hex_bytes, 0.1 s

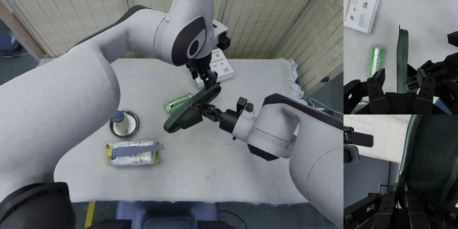R 96 647 292, -83 23 51, 30 95 6, 9. L 106 572 357, 20 98 -8, 59 -19 -79, 55. Camera 869, 1 93 37, 100 -1 0

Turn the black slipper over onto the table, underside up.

7FA802806800800800FFF8047FE84D8008008005A5
